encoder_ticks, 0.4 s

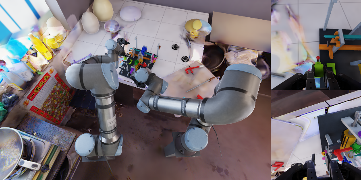R joints -34 -94 -127 -41 52 -88, 502 -94 152, 58 -24 -78, 57 80 19, 29. L joints -92 -126 -95 -22 77 22, 749 94 78, 44 -24 -87, -46 -89 1, 21. Camera -122 18 1068, 47 0 -89, -4 -100 -2
1667,983,607,1586,2638,1048,29,1006,618,969,1793,2925,2300,21

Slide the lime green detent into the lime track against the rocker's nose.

1667,983,607,1586,2638,1048,29,995,608,956,1818,2931,2290,0
